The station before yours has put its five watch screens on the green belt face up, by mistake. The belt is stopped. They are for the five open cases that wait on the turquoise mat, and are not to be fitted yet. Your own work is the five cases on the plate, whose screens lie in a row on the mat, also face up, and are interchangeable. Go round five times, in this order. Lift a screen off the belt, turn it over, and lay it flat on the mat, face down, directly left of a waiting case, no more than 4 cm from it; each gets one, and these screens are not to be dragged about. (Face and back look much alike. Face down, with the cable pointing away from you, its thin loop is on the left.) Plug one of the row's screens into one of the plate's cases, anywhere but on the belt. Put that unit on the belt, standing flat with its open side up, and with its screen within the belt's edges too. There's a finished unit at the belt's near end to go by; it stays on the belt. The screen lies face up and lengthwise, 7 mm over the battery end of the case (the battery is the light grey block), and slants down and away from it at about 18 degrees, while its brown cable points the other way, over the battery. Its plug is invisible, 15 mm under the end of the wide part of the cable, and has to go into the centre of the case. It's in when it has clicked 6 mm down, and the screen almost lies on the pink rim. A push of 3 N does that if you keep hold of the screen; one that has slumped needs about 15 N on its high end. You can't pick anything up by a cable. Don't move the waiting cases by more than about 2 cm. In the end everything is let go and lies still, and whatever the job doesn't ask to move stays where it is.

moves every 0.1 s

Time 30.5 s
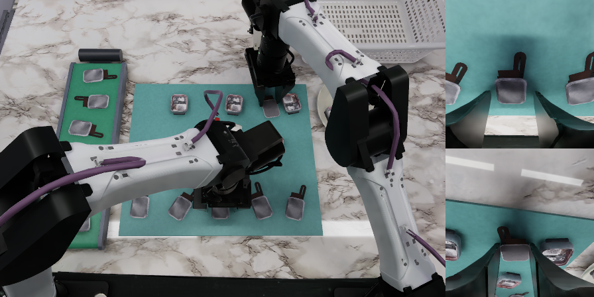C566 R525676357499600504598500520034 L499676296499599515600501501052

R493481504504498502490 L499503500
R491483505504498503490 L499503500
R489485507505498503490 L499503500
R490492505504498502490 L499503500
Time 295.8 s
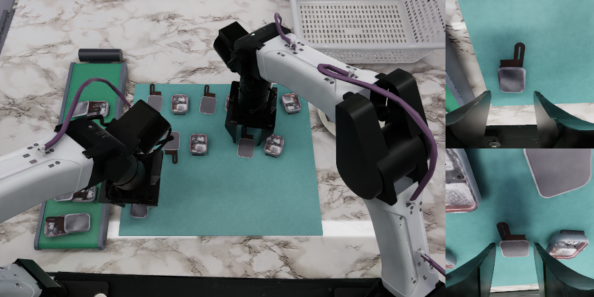C566 R513676332502600498599498485045 L459671297500599516600501495052

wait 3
R499495501
R499491501
R499482501
R499473501
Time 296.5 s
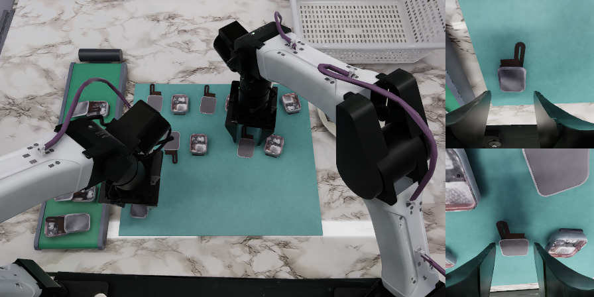C566 R513675332502600498599498485045 L459671297500599516600501495052

R499470501500492503500
R500472500500484504500
R501473498499477505500
R502471498499473506500
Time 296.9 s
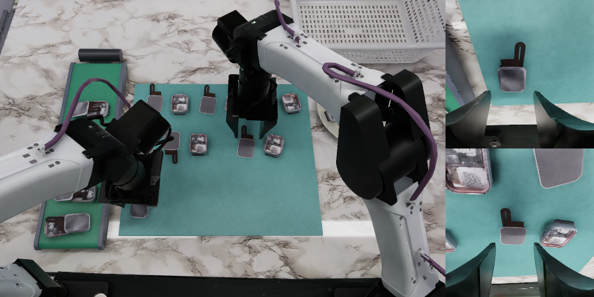C566 R513670333501600498600499498045 L459671297500599516600501495052

R505470500499471508510
R510471501499470508510
R516474502500470509508
R520475504501470509500
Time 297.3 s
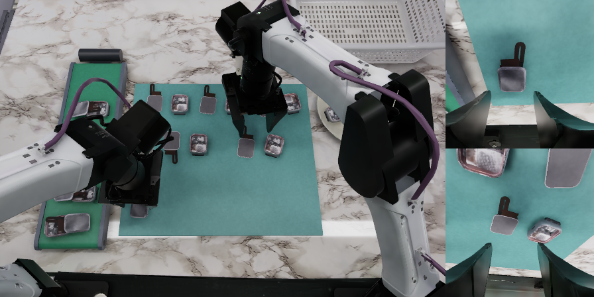C566 R517666334498600496597503524054 L459671297500599516600501495052

R522476507502470510500
R522479505502469510500
R522484503501468510500
R522488502501468510500
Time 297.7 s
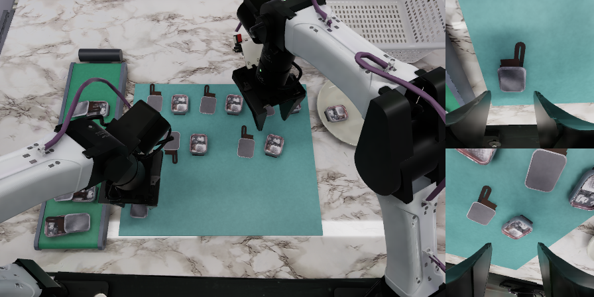C566 R524663337493600496587508548055 L459671297500599516600501495052

R521489503502468510500
R520489504503468511500
R519488506504468512500
R518488507505468512500
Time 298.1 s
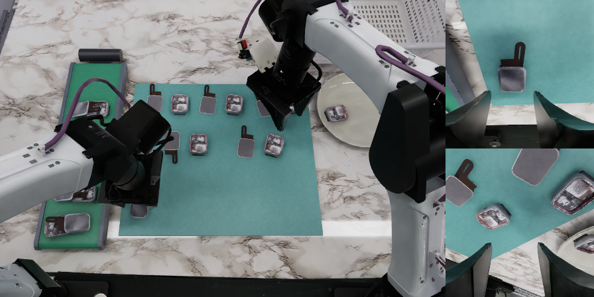C566 R533663338489599493571513570055 L459671297500599516600501495052

R518489507506469513500
R517489507506469513500
R517489508507468513500
R516489509507468513500
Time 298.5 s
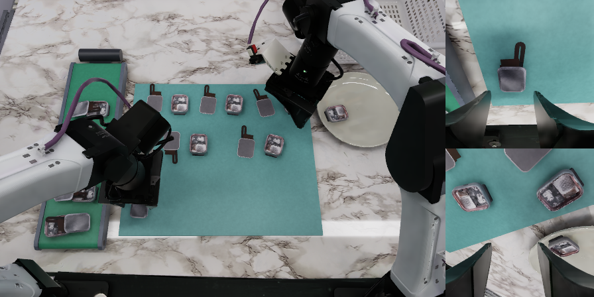C566 R541662340483598492549515586055 L459671297500599516600501495052

R516490508508468513500
R516490508508468513500
R515490508508469514500
R515489508508469514500
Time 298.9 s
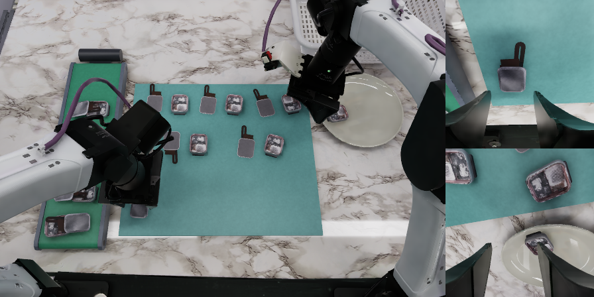C566 R549662343478597492524513596055 L459671297500599516600501495052

R515490507508469514500 L500508501
R515491505508469514500 L499516503500498500500
R514491503508469514500 L499516503
R513492502508469514500 L499514502
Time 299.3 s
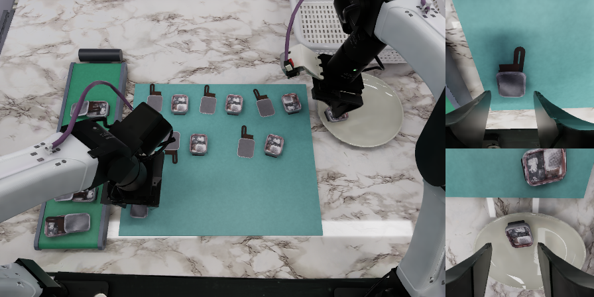C566 R557663346473596492497507600055 L459674297500599515600501495052

R510494501506476512500 L499507502
R506496500504483509500 L499504502
R503497498502490508500 L498504501
R501499497501494507500 L498504501
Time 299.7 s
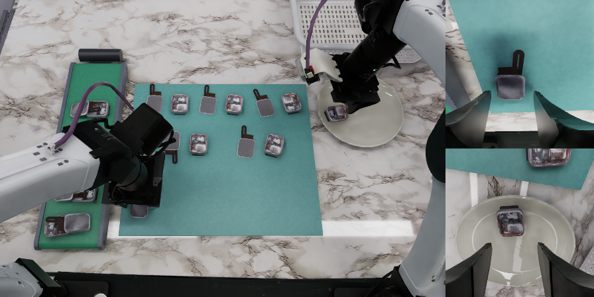C566 R562663348470595493483502598055 L459674297500599515600501495052

R498499495500496506500 L498503501
R495501495499497506500 L499504500
R493503496499498506500 L499505500
R493505496500499506500 L499507500
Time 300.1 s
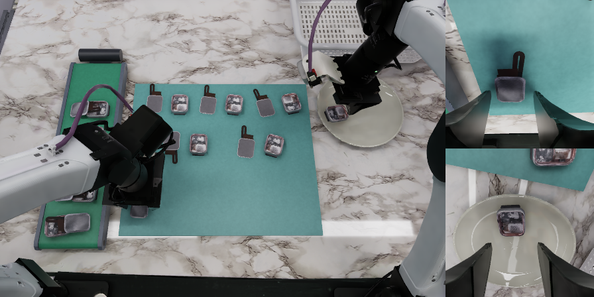C566 R563664348470595492480502598055 L459675297500599516600500496052

R493508496499500506500 L499507500
R493507496499500506500 L499505501
R493502499500500506500 L499503501
R493501499500500506500 L499503501
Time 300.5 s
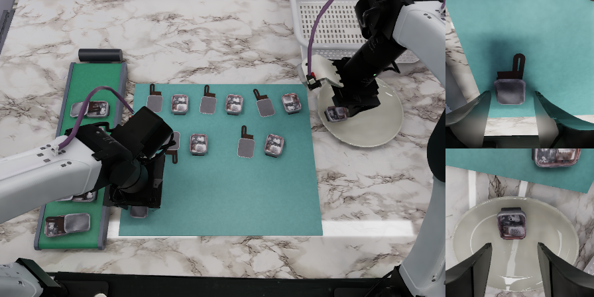C566 R563666348470595492480502598055 L459676297500599516600501496052

R493501497499500506500 L499503501
R493501496499500505500 L499503501
R493501496499499505500 L499503501
R494500497499499505500 L499503501
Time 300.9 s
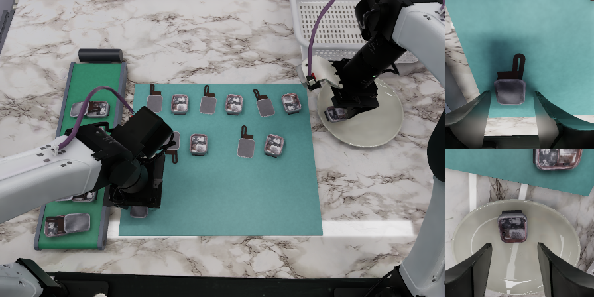C566 R562666347468594491480502598055 L459676297500599516600501496052

R495498499500500504500 L499503501
R497498500 L499503501
R499498499 L499503501
L499503501
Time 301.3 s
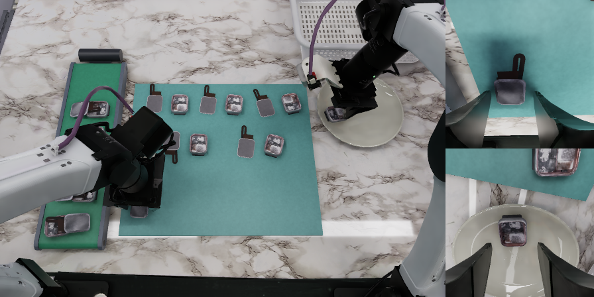C566 R561666347465593491480502598055 L459676297500599516600500496052

L499503501
R501498501 L499503501
R501498501 L499503501
R500498501 L499503501
R500498501 L499503501
R501498501 L499503501
R501498501 L499503501
R500498500 L499503501
R501498500 L499503501
R501498500 L499503501
L499503501
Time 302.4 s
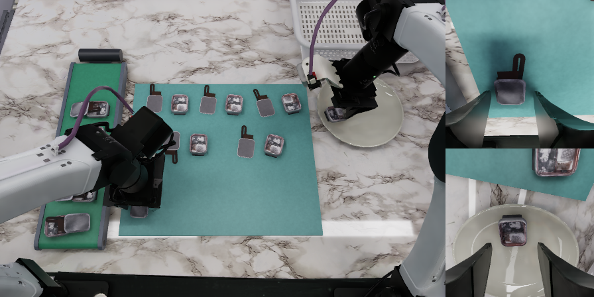C566 R561666347464593491480501598055 L459676297500599516600500496052

L499503500
L499503501
L499503501
R499507498499497499500 L499503501
R498512496499495500500 L499503501
R498514496499495500500 L499503501
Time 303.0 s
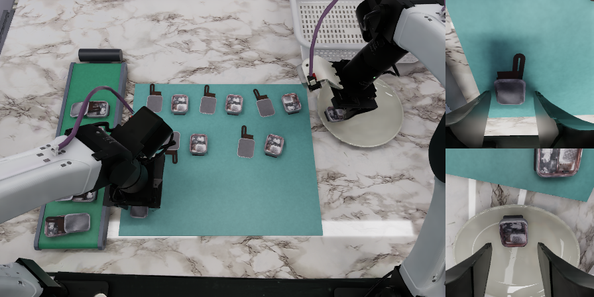C566 R561667346464593491479502598055 L459676297500599516600500496052

R499512497500495500500 L499503501
R499507500501497500500 L499503501
R500505501 L499503501
R500503502 L499503501
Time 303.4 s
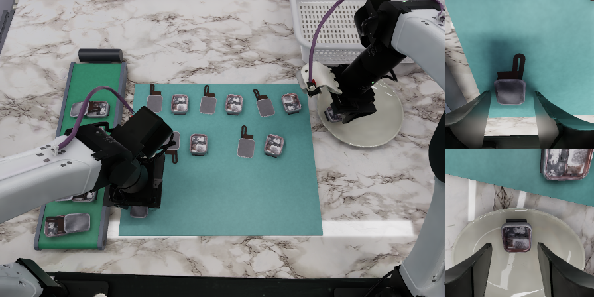C566 R561669345465593490477502597055 L459676297500599516600500496052

R500506501 L499503501
R500508501 L499503501
R500509501 L499503501
R500510501 L499503501
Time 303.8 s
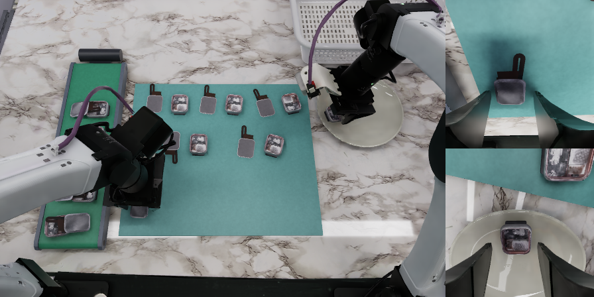C566 R561670346464593491477501597055 L459676297500599516600500496052

R500512502 L499503501
R500514501 L499503501
R500513500 L499503501
R500511500 L499503501
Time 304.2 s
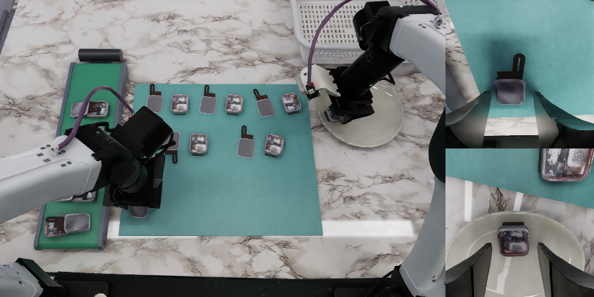C566 R561671346464593492476499597055 L459676297500599516600500496052

R500510499 L499503501
R500509499 L499503501
R500509499 L499503501
R500509498497499499500 L499503501
R500509498497499499500 L499503501
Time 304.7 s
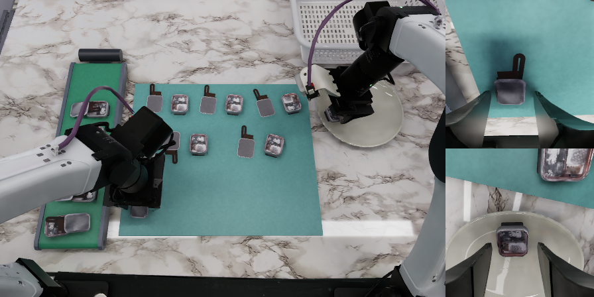C566 R561671346464593492476499597055 L459676297500599516600500496052

R500509498497499499500 L499503501
R500507498 L499503501
R500503499 L499503501
L499503501
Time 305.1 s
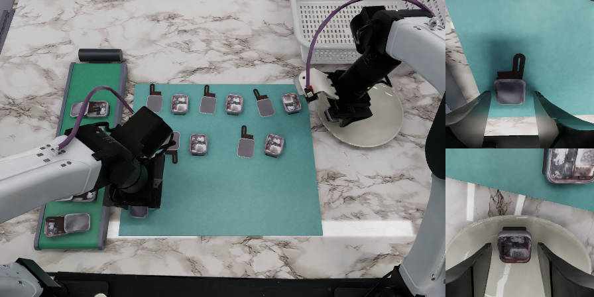C566 R561674346465593490476502597055 L459676297500599516600500496052

R499498501 L499503501
R499498501 L499503501
R499498501 L499503501
R499498501 L499503501
L499503501
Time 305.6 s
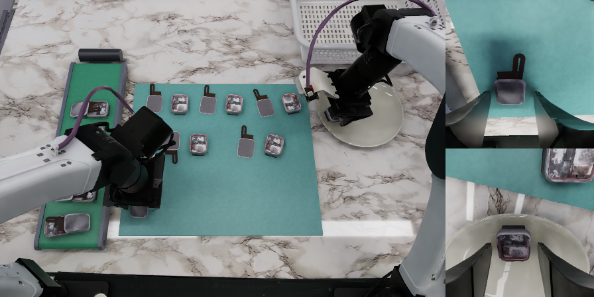C566 R561673346465593490476501597055 L459676297500599516600500496052

L499503501
L499503500
L499503501
R499500500500500500473 L499503501500500500473
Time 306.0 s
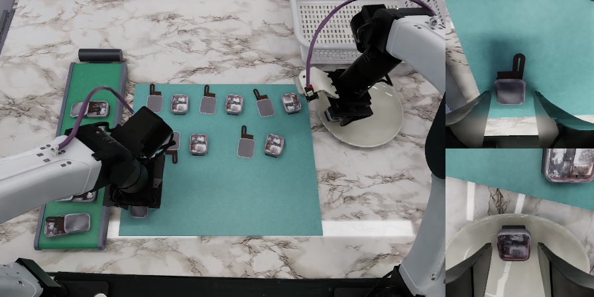C566 R561673346465593490476502597051 L459676297501599516600500496048

R499500500500500500473 L499503501500500500473
R500500500500500500480 L498503500500500501481
R500500500500500500490 L497502500500500501492
R500500500500500500490 L497502500500500501492
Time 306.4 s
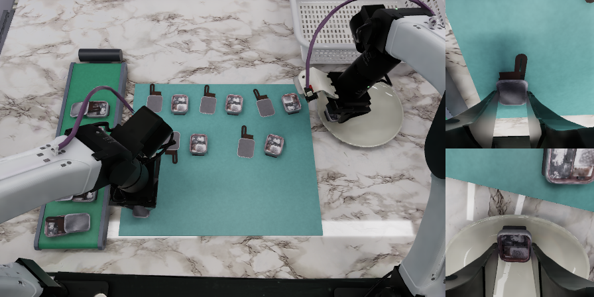C566 R561673346465593489475502597038 L460676297501599516600499496034

R500500500500500500490 L497502499500500501492
R500490500 L497494499
R500481500 L497485500
R500471500499508498490 L495469502506499501490
R500465499498516496490 L494454504512499501490
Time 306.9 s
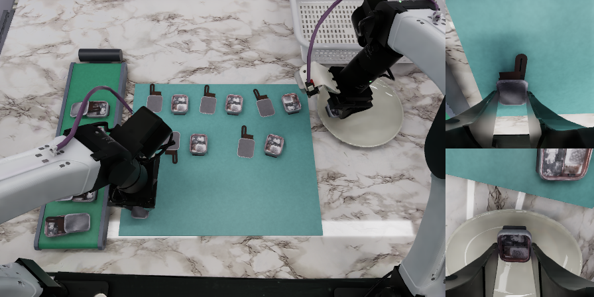C566 R561670347466593490477502597038 L458675297500599516600500496034

R494465493497521495490 L487448516517498501490
R487464488498523494490 L480451527519498500490
R483464486499522495490 L475460531517499502490
R478467484500522495490 L468469533515499503490
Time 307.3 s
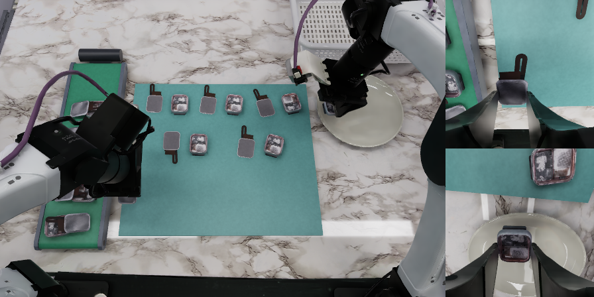C566 R556664345469595491493507600038 L453664302501595531600499501034

R476473483501523496490 L467472536516501503490
R476480482500524496490 L469473538517503502490
R473487480500525496490 L470473541515504502490
R471490482501527496490 L470474541511505502490
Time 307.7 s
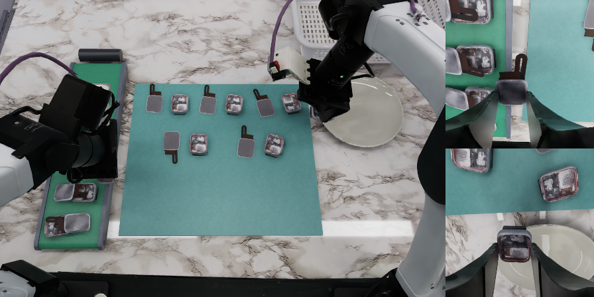C566 R547660339473596493511510599038 L443660311498591540600500505034

R474492485502525496490 L475477537508506501490
R471491485504527497490 L481476536506507500490
R468490485504529497490 L486477534506508499490
R475490490505525498490 L493479527505508499490
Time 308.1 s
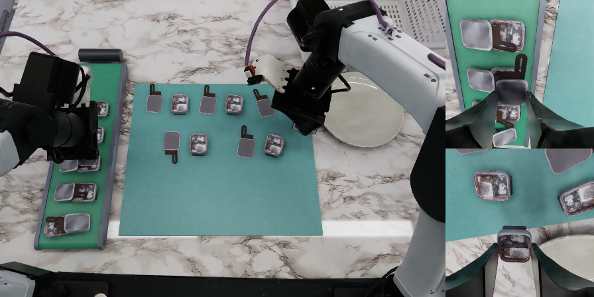C566 R538660332478597495530512595038 L434658319496591541600502505034

R471489489505526498490 L498481520506507499490
R470491488505528498490 L504482514506506499490
R476491490505525499490 L505483512506505498490
R471491488506526499490 L505483512506504498490
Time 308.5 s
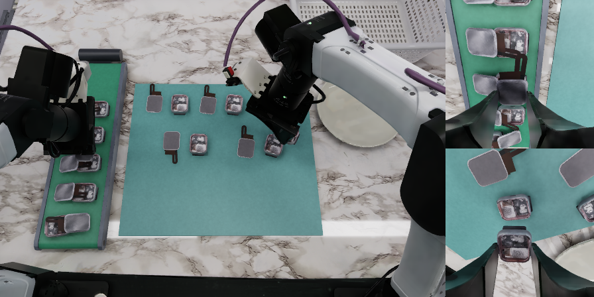C566 R528661328483598499548510587038 L433658321497591542600502502034

R469490487506528500490 L505483512506504498490
R475490491507524500490 L504484511505503499490
R471490489507526501490 L502488508504502499490
R468491488507528501490 L501493503
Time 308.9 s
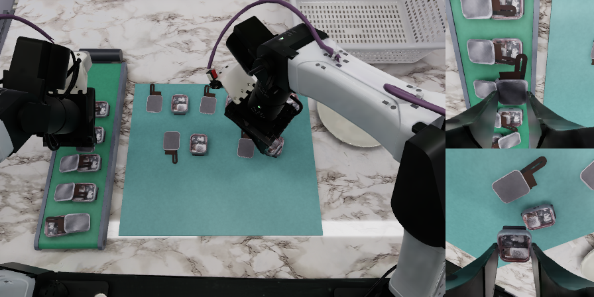C566 R519661323487599503564507577038 L435654324500589545600501499034

R475490492507525501490 L500497499
R470490489507526502490
R466491489507528502490
R472491495507524502490 L499501499
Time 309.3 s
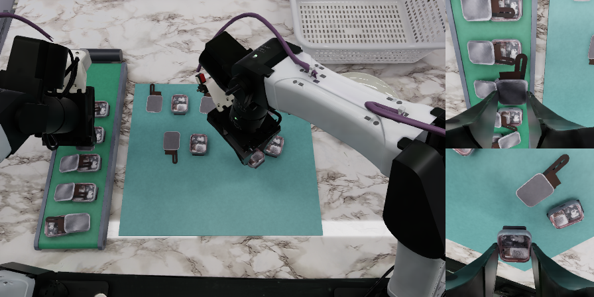C566 R511660316491599506577503563038 L435653324500588547600500499034

R466491494508526503490 L499502499
R463493494508528503490 L499502498
R471496497506525502490 L499502499
R467499493506525502490 L500502499
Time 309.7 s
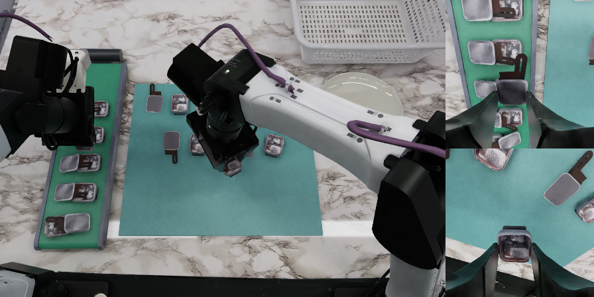C566 R500659312492599512588501548038 L435653324500588547600500499034

R466500490505527501490 L500502498
R473499494505524501490 L500502498
R469500491506526501490 L500502498
R468501489506528501490 L500502499
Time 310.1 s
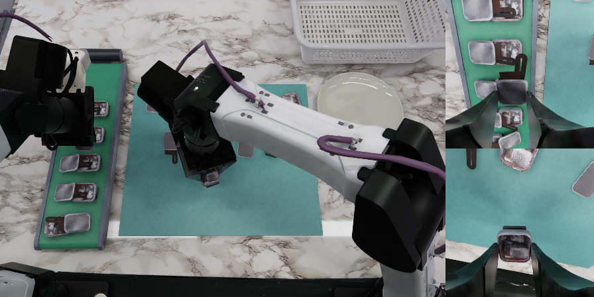C566 R491659307495599516595500531038 L435653324500588547600500499034

R475501494506525501490 L500502499
R474508494507525502490 L500502499
R479513495506525502490 L500502499
R480514499507525502490 L500502499
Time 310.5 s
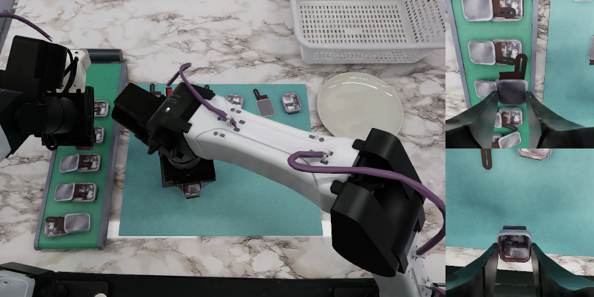C566 R484662303499598519599498513038 L435653324500589547600500499034

R483517503506519502490 L500502499
R487516506506513503490 L500502499
R491513510506509503490 L500502499
R493512511506506503490
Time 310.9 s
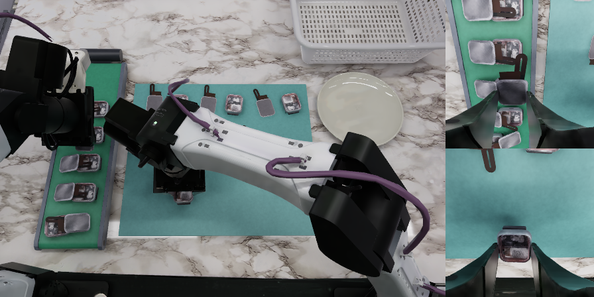C566 R480666302501598520600499503038 L435653324500589546600500499034

R496512509505505502490
R499514507504504501490
R499514507504504501490
R499514507504503501490
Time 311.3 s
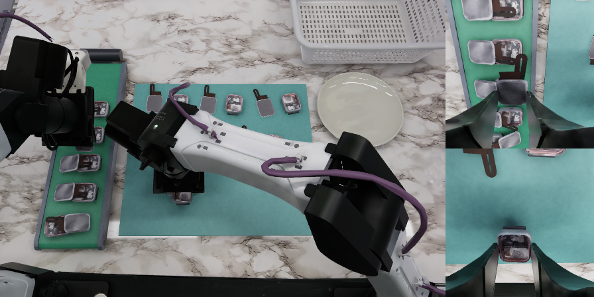C566 R480669302501598521600499502038 L435653324500589546600500499034

R499515507504503501490
R499514507504503501490
R500511507504503501490
R499508507504503501490
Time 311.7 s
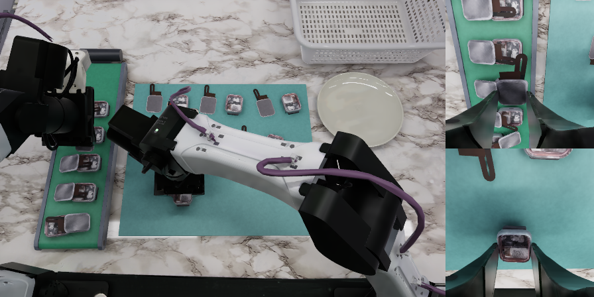C566 R480672302500598521600499502038 L435653324500589546600500499034

R499505507504503501490
R500505507504503501490
R500505507504503500490
R500505507504503500490
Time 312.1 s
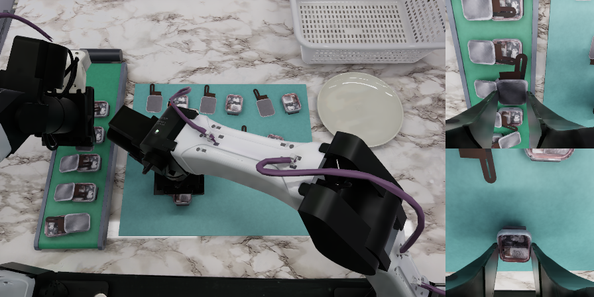C566 R480672302500598522600499502038 L435653324500589546600500499034

R500504506503503500490
R500502504502502500490
R501501503
R501501501
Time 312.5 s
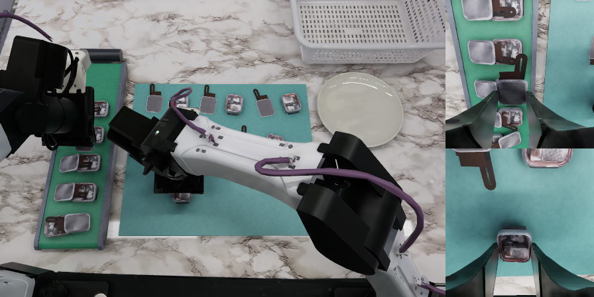C566 R480673303501597524600500500038 L435653324500589546600500499034

hold
hold
hold
hold
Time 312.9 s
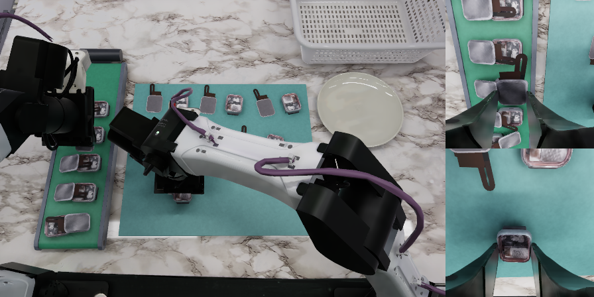C566 R480673303501597524600499499038 L435653324500589546600500499034

R500500500500500500515
R500499500500500500515
R500499500500500500513
hold
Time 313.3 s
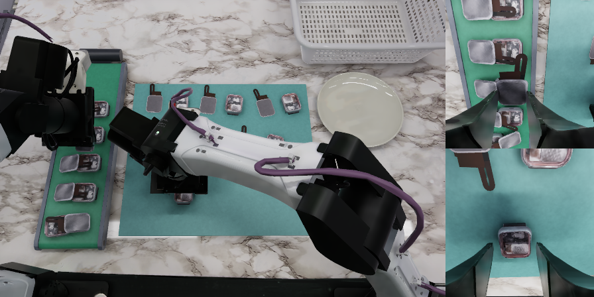C566 R480673303501597524600499499051 L434654324500589546600500499034

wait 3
R500495500
R500491500
R500482500
R500473501
R498463502502493503500
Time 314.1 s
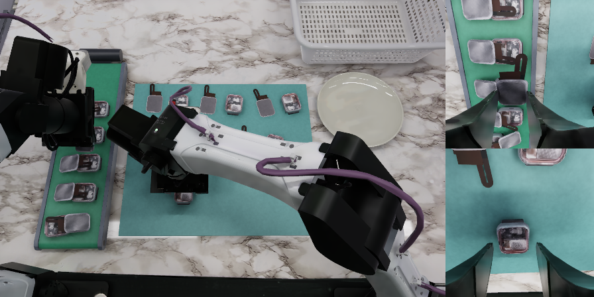C566 R480671303502597524600498500051 L434654324500589546600500499034

R499457502504486506500
R511454504505479507500
R521447507507475510500
R519455507505480509500
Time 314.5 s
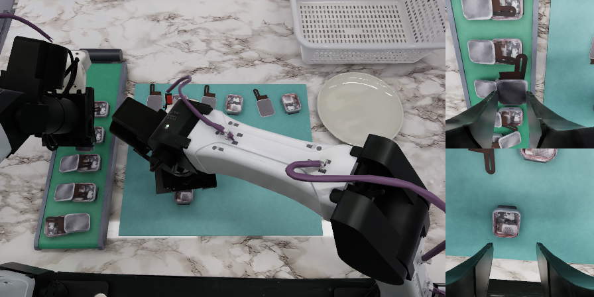C566 R484662303496596526599500515051 L434654324500589546600500499034

R523466511506480510508
R525478514507479510508
R524488508505480508506
R524484511507479510500 L506501496
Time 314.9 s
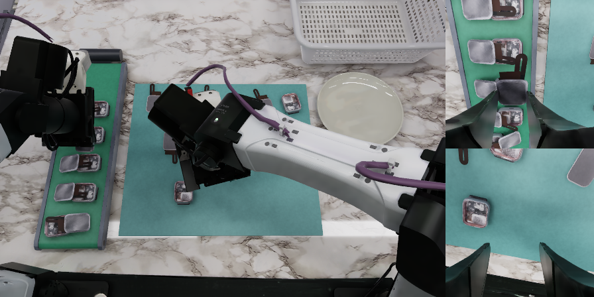C566 R496660305490596527596502529059 L434654324500589546600500499034

R521479516509477513500 L513502493501500498490
R517481513508479512500 L513501493
R520481513510478512500 L523500489503500497490
R520481516511476512500 L530497488505499497490
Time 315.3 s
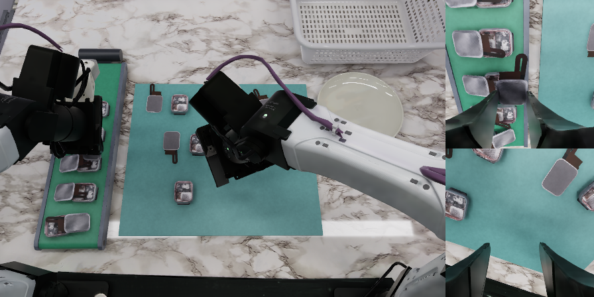C566 R506658308480593530590505543059 L439657320502590543600499498034

R517485511510479511500 L527496489506499497490
R516483511510479511500 L530496489506497497490
R514483514512479511500 L530497489506495497490
R517485512512478511500 L537498487506496498490
